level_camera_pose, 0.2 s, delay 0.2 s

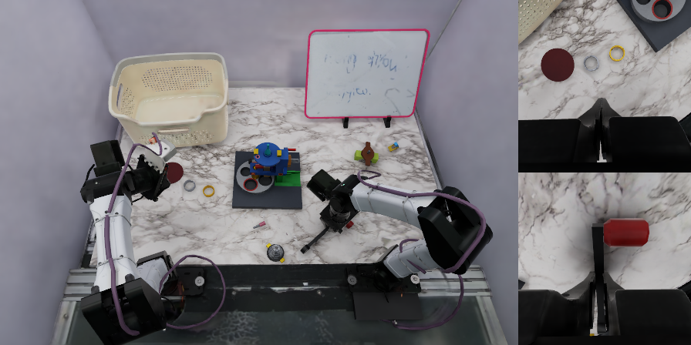R 226 921 332, 19 97 15, 66 -1 -75, 10. L -247 763 399, 45 67 59, 80 0 -60, 0. Camera 940, 1 87 49, 100 -1 0
R556730333519597515566499425010 L438691350545567559580500440000

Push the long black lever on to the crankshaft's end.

R557725333519597515566499425000
